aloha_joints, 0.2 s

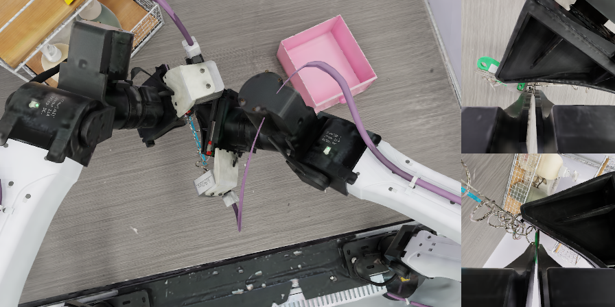R joints 43 87 64 -8 -17 -110, 337 27 233, 41 77 -50, 8 51 85, 4. L joints -30 100 96 -58 31 43, 316 51 221, 10 -65 -76, -99 -15 0, 2. Camera 141 5 764, 18 -4 -98, -22 -98 0
[-0.516, 1.739, 1.671, -1.010, 0.538, 0.757, 0.03, 0.743, 1.523, 1.109, -0.136, -0.291, -1.914, 0.05]

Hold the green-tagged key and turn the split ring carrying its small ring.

[-0.515, 1.738, 1.679, -1.018, 0.551, 0.756, 0.00, 0.734, 1.520, 1.089, -0.114, -0.298, -1.917, 0.00]
